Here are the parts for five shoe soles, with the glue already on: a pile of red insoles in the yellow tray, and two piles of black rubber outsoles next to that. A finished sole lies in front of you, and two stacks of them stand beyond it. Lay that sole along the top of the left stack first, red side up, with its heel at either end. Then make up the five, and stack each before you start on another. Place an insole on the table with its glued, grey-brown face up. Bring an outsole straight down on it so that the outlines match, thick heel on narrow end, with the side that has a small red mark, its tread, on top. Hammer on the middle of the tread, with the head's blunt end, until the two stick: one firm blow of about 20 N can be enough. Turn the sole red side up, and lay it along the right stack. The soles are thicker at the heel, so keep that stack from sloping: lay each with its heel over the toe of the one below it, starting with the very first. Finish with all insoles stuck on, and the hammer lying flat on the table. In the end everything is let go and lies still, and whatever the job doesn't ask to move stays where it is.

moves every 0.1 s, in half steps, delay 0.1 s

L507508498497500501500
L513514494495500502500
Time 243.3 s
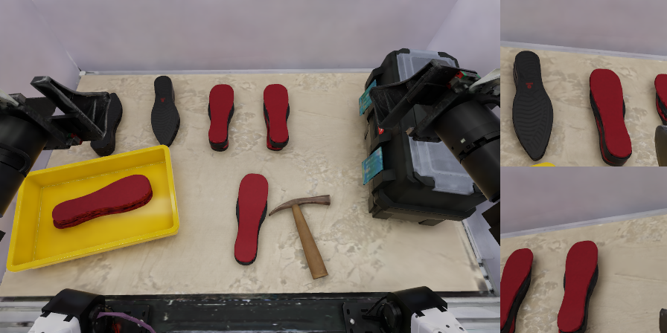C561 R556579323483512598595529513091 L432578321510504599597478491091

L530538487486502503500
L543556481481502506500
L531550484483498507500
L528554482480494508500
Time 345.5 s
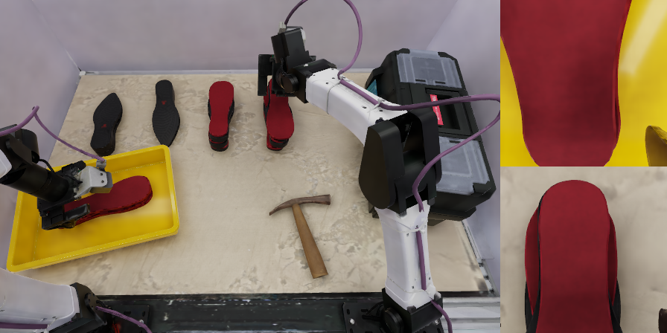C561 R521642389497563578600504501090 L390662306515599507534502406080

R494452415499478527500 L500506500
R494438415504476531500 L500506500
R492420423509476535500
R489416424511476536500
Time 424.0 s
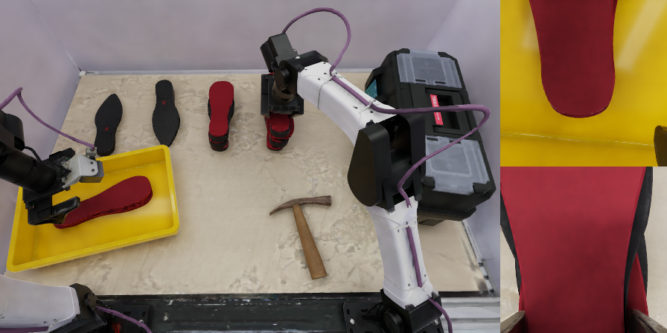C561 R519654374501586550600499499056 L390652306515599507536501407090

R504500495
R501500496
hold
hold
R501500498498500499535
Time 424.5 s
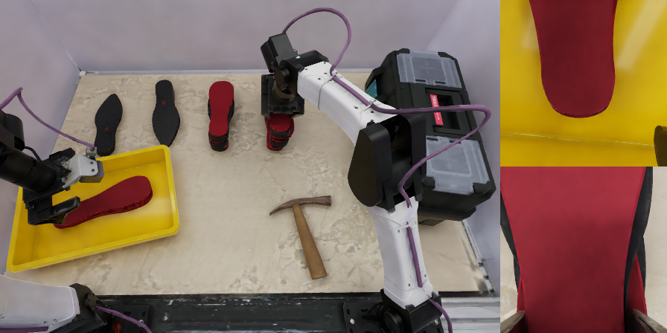C561 R520654373501587550600499499056 L390651306515599507536501407090

R501500498498500499535
R500500500498500499533
R497496508
R495494513505500504500
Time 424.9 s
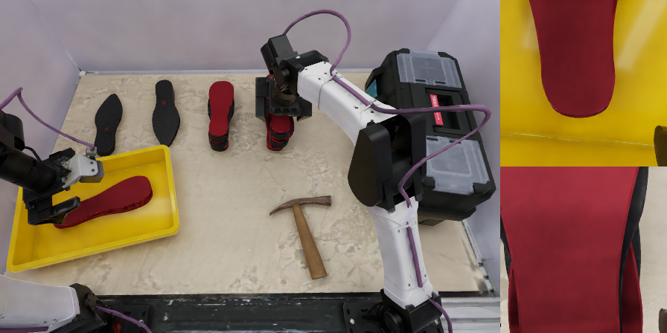C561 R521655371503588547600497499090 L390651306515599507536501407090

R493492514507500505500
R493494514507500505500
R491490514506500502500 L501508498500500500490
R493484512506500502500 L501516498500500500490
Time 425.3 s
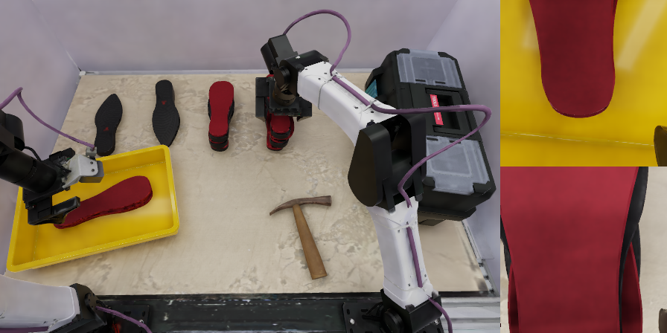C561 R520654372502588548600498499090 L390651306515599507536501407088

R495474509 L501536498500498500492
R499470502 L502556494498496499500
R502460494 L504574489497494497500
R505450491 L504580489497494497500
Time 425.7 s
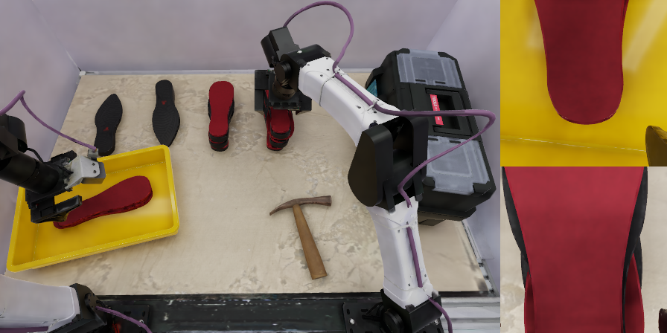C561 R519648374501586552600500499090 L390656307515599508536502407080

R506448483494500498500 L502566494498494499500
R509456476492498499500 L501552496500492500500
R512472455492494504500 L499532497500494500500
R513474441494492511500 L500524494
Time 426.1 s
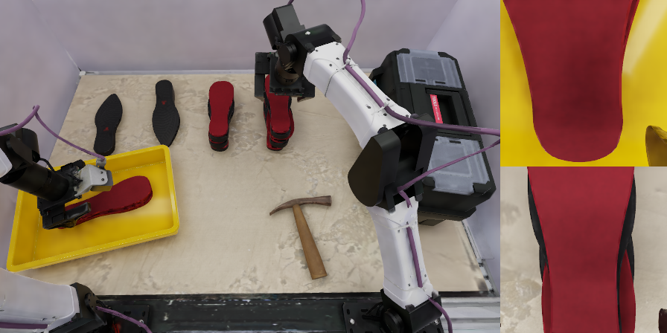C561 R519638374499584554600502499090 L390663307514599509537503407080

R509468421501486522500 L503518491
R501452422513482534500 L505518487496496499500
R495462456517484530500 L506516483495496496500
R492468463520482533500 L506516483495496496500
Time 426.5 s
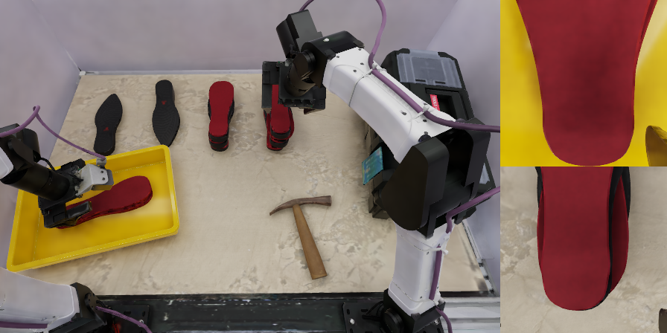C561 R522632358488584552599512504090 L390664308514599510537504407080

R488478464521480535500 L505514485495496496500
R491506459511480527500 L503510491
R493492449514478533500 L502506494
R487472453521478537500
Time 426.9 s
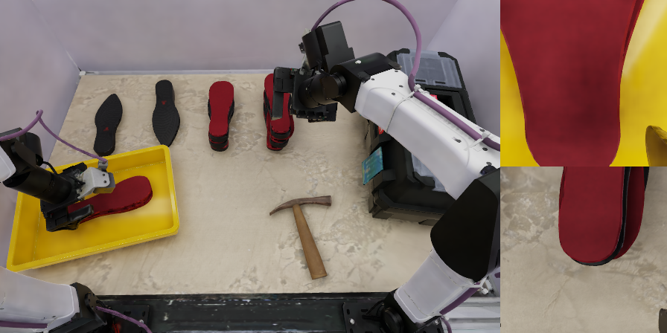C561 R523628351473577557596525511090 L390665306515599507539501408080

R488486455516480531500
R489480447516478533500
R487474447519476537500
R490492452513478530500
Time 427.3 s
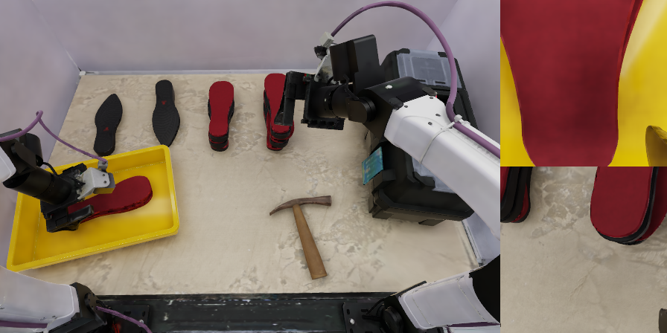C561 R523623342457567561590538521090 L390666306515599507539501408080

R491490448513480530500
R485486459515480529500
R488496455511480527500
R491500465507484522500
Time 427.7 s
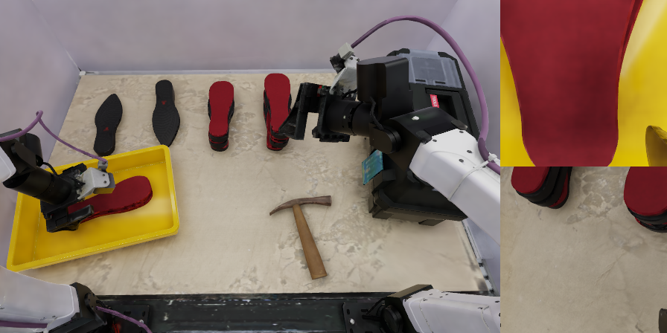C561 R524620333445557561583547530090 L390666306515599507539501408080

R489498473505486521500
R487502476504488518500
R490510475500488517500
R493510478501490515500
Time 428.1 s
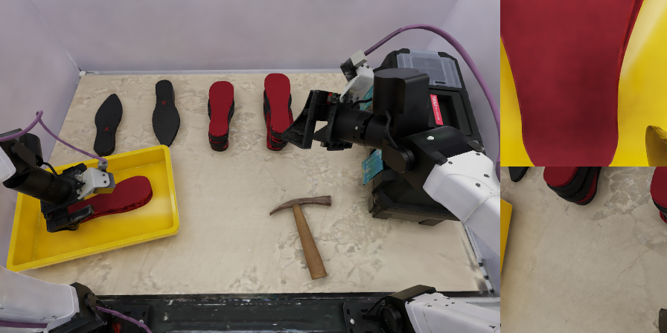C561 R524617329438549561577552536090 L390666306515599508539501408080

R494510481502490513500
R493514485500492511500
R493514485498492510500
R495514485498492510500
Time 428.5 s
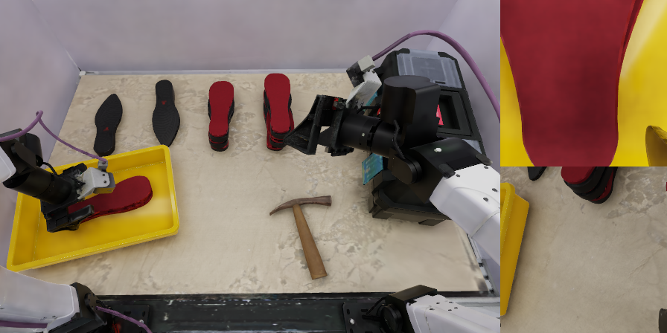C561 R523615327435545561574555539090 L390666306515599508539501408080

R497516486497492509500
R495520490497494508500
R494520494496494505500
R492524497494496504500
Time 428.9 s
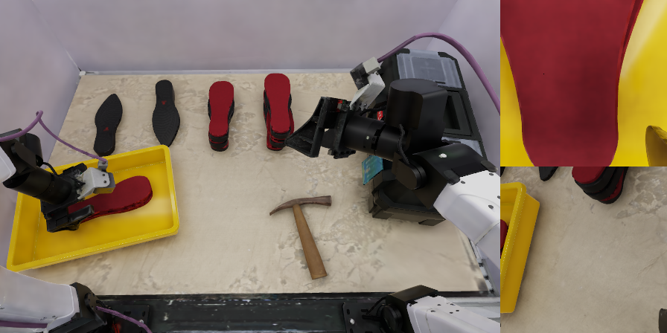C561 R524614325433542561572556541090 L390666306515599508539501408080

R494524498494496504500
R494524498495496502500
R494524498495496502500
R496524499495498502500
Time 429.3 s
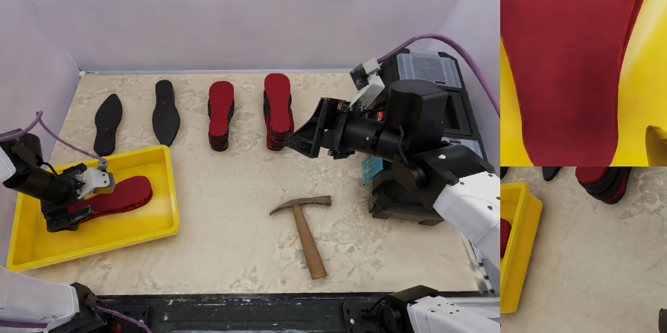C561 R523615325432542560571557541090 L390666306515599508539501408080

R497518501
R499512504
R499508504
R501504503
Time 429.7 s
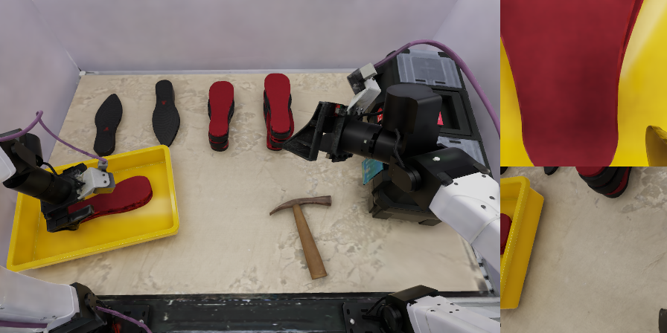C561 R523617325431542559570558541090 L390666306515599508539501408080

hold
hold
hold
L500498500499500502460
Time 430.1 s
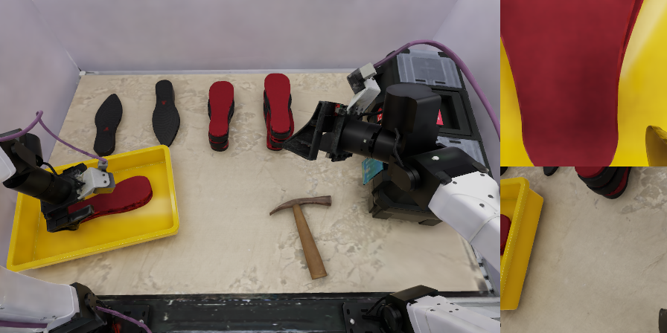C561 R523617325431542559570558541090 L390666306515599508539501408080

L500498500499500502460
L500498500500500500460
L500498500500500500460
L500498500499500502460
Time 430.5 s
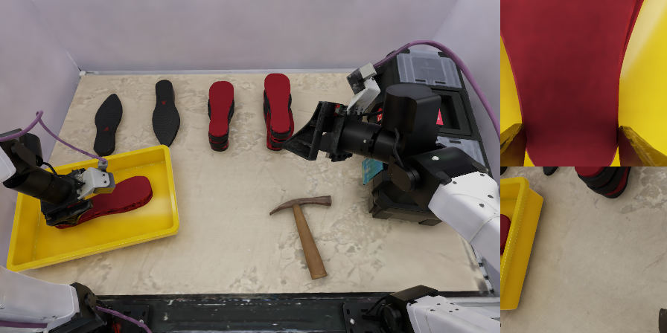C561 R523617325431542559570558541090 L390666306515599508539501408049

L500498500499500502460
L500496500
L498492499
L498480499
L498468499
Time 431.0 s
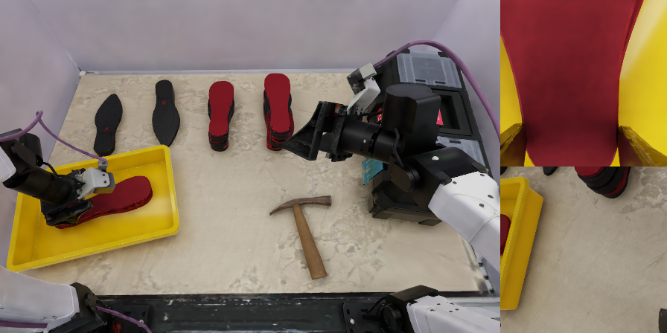C561 R523617325431542559570558541090 L391665305516599507539500408049

L502452501502502501490
L503438510504502499490
R498500499496498501500 L520432516513504494490
R496500501493498502500 L538432518519506488490
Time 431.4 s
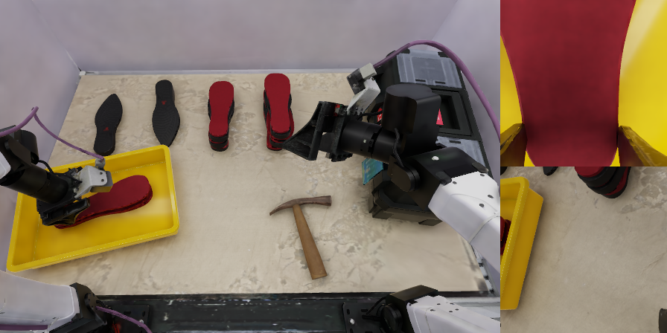C561 R523617325431542559570558541090 L391660305515599508539501408049

R489498502483498505500 L565440521525510479490
R482494502475496506500 L584442526531512473490
R483486505478496507500 L576458525527512473490
R477476505473496509500 L583464523530512470490
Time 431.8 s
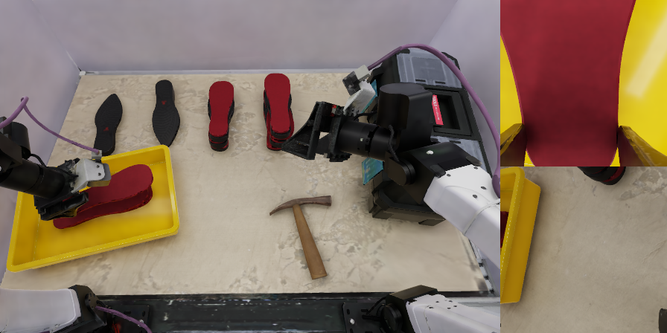C561 R522620326430547554570563535090 L399651308523595520535511407049

R474476501468494512500 L590470522529512468490
R474478501468494512500 L584476520525510471490
R472480501464494512500 L589466530530512468490
R472482496459494515500 L590462534536510466490
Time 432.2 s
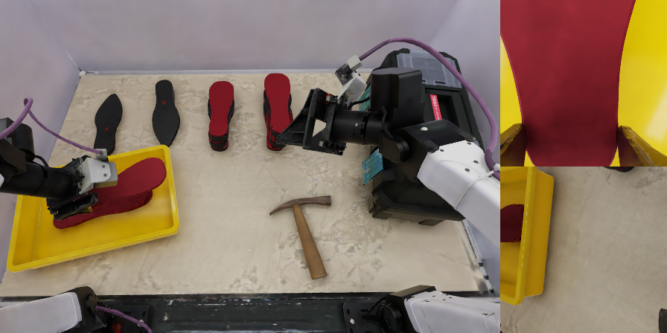C561 R519619327428551546566570527090 L409648308535590527532516407049

R474480497464494512500 L580468533532510469490
R472480496461494514500 L585462535535510468490
R470480494459494515500 L590458539537512467490
R473478492463494514500 L580462537534510470490
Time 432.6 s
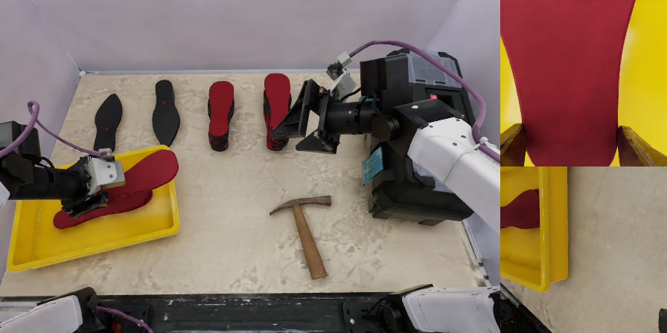C561 R516618329424555535562577514090 L420644310546581537531525408049

R470478494459494515500 L586456537537512469490
R469478491457492514500 L589450543540512466490
R473478492461492514500 L580456537535512468490
R471480492459492515500 L586450539537512467490
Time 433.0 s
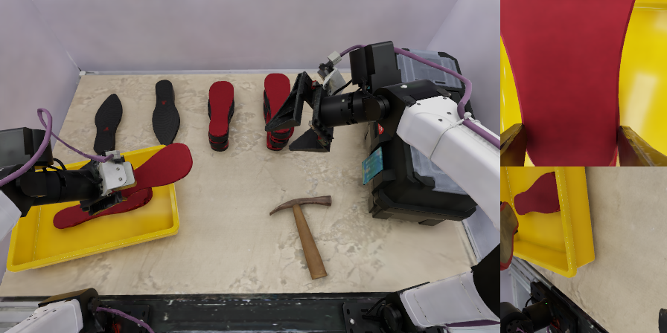C561 R512618330421556524558581501090 L431641313557569545530533411049

R471480487454492515500 L589444543540512466490
R472476488461494514500 L579448539537512469490
R470476489459494515500 L583440541539512467490
R469476487454492515500 L586434544542512466490
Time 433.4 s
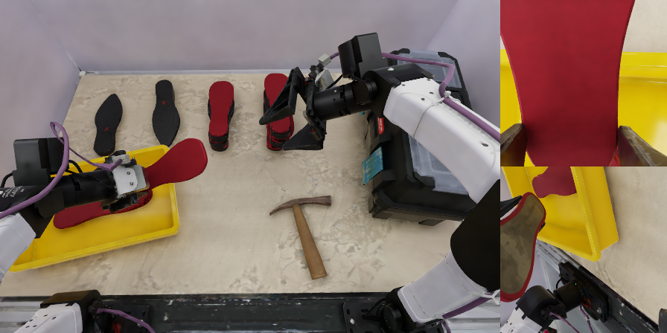C561 R510618331418556513554583487090 L442638315566556550531541414049

R472474490459492515500 L579440539539512469490
R469476491456492516500 L584434539543514469490
R468476482452492515500 L582426542546512466490
R470472483459492515500 L576428538543512469490
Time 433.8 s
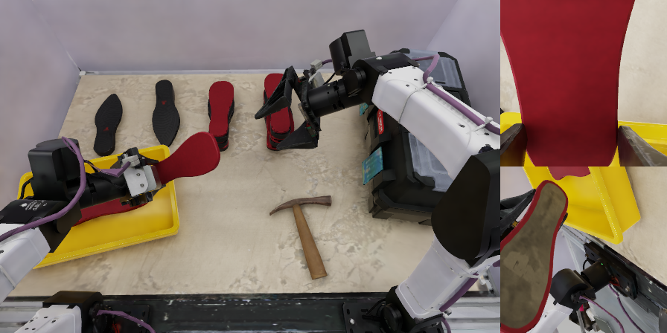C561 R507618333415553503550582472090 L453635318575540553532548418049

R467470484456492516500 L583426536546512468490
R464472481452490517500 L583422541546510466490
R466470483456490516500 L574430535542510471490
R464472483456490516500 L574426537545506469490
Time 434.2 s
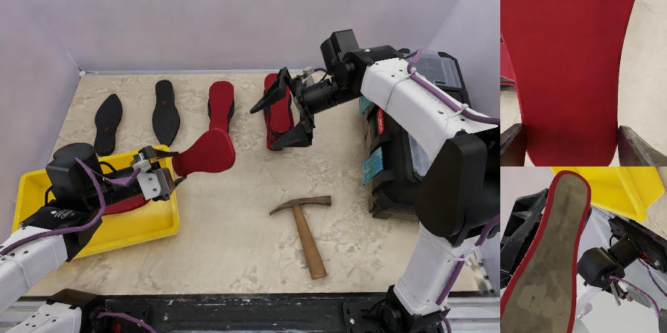C561 R503617334413548492547578459090 L466631320583523550531554422049

R463472478453492517500 L572416541548504466490
R468468478459492515500 L564422536545502469490
R459468472463492514500 L561424532543502469490
R454468469466494513500 L553418530544500467490
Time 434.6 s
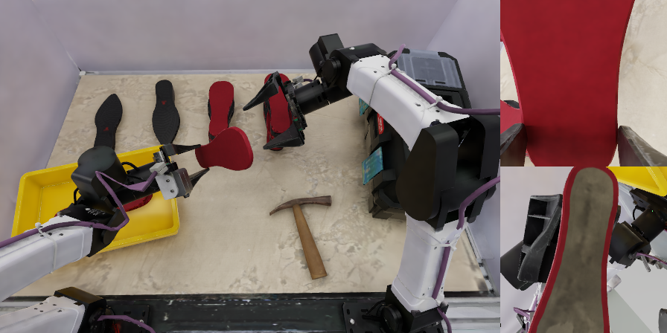C561 R500617334411542483544573447090 L476627324588509547533560427049

R460470471473494511500 L542426524540498472490
R456474467480494510500 L529434519532498475490
R460480469487496508500 L515432516529496479490
R461484467489496507500 L512438515526496482490
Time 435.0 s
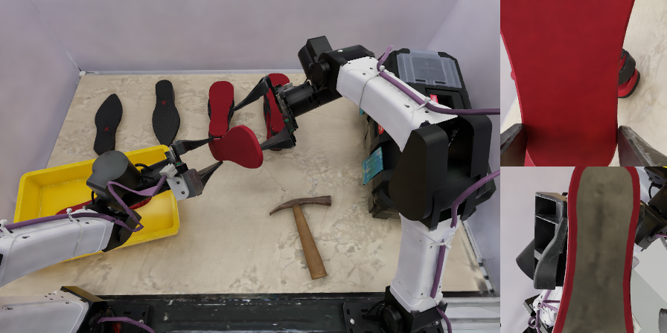C561 R494616331410538479543569441090 L481623325589497546537565433049

R467478469493496508500 L512450515520496486490
R472464473499498508500 L508458513517496489490
R475456474501498509500 L505460515514494490490
R478454473501498509500 L503462514514494490490
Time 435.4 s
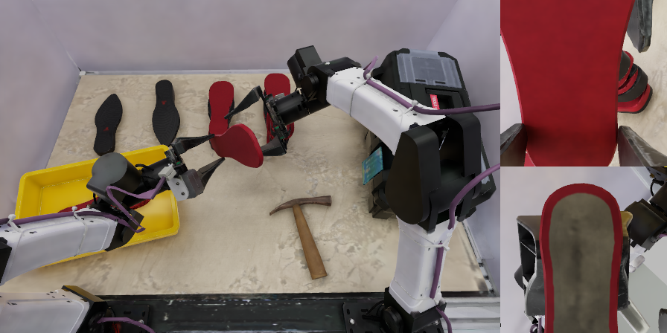C561 R491619329410538477543566438090 L482622325589493545538566435049

R477456470504496508500 L503464514514494490490
R479462471502496507500 L503464514514496490490
R480464472502496507500 L504466512512496491490
R482464474502496507500 L503470510509496493490
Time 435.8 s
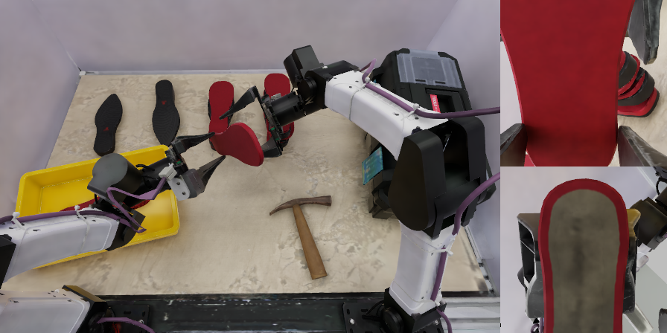C561 R488618327410537478542566438090 L483621327588491546540567437049

R485464476502496505500 L501474504508498495490
R488464479502496505500 L499488502
R493464478502496505500
R495466479502496505500
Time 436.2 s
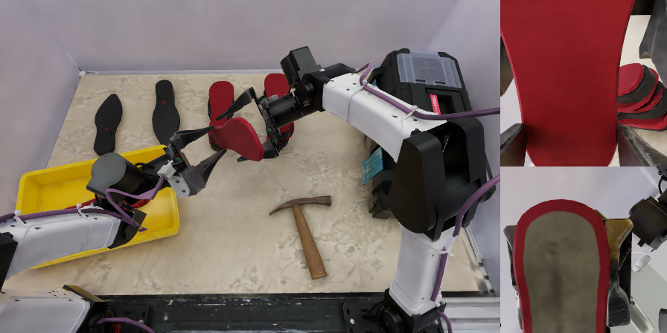C561 R487618327410537477542566438090 L483617327587486546543568441049

R495466479502496505500 L499506502
R495466479502496505500 L499506502
R496470482502496505500 L499506502
R497478486 L499506502
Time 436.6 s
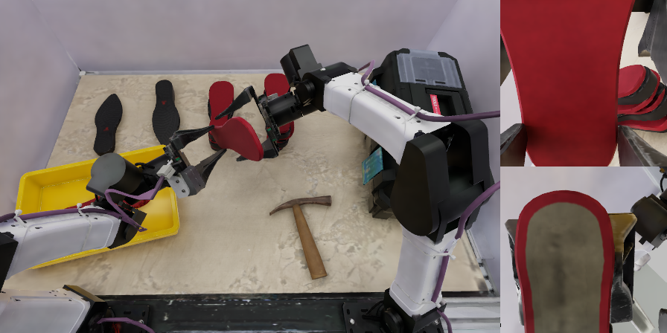C561 R486614325409536478542569440090 L483617327587486546543568441049

R498492493 L500504500
L500504500
R500506500
R500506500
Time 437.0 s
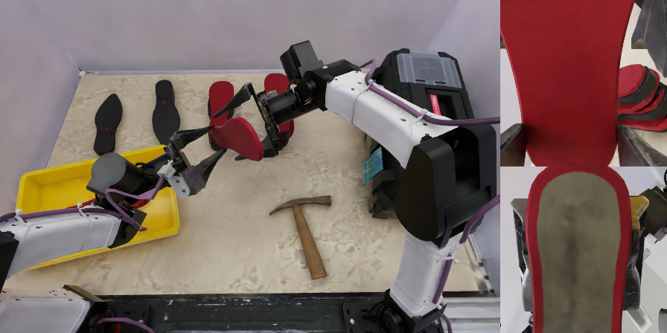C561 R486613324409535477541569441090 L483617327587486546543568441049

R500506500 L501504498
R500508500 L501502498
R500508500 L501502498
R500508500
